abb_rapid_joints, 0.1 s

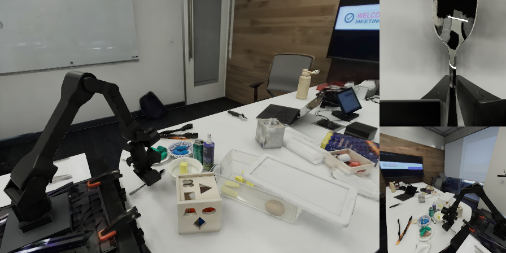R joints 24 133 62 -13 1 16, 333 146 45, 11 2 -99, 15 -99 -1, 5. Camera 150 -532 630, 45 77 -44, 86 -51 -2
MoveAbsJ [24.3,133.3,62.3,-12.6,1.3,15.5], vmax, fine, tool0;
g_MoveTo 4.7;

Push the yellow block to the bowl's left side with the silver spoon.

MoveAbsJ [24.2,135.2,64.6,-14.9,1.0,14.9], vmax, fine, tool0;
g_MoveTo 0.0;
